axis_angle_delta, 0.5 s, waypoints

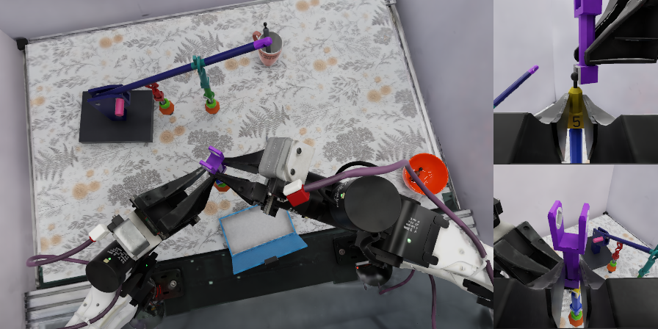R 200 36 440, 49 87 3, 87 -49 0, 15. L 205 58 387, 43 -72 55, -86 -52 -1, 14. Camera 116 9 883, 18 -3 -98, -18 -98 0

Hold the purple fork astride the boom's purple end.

right position: 0.0 0.0 0.2; rotation: 0.61 -0.49 -0.62 0.5; gripper: 0.0
left position: -0.5 -0.7 0.0; rotation: 0.08 0.25 0.97 1.4; gripper: 0.0
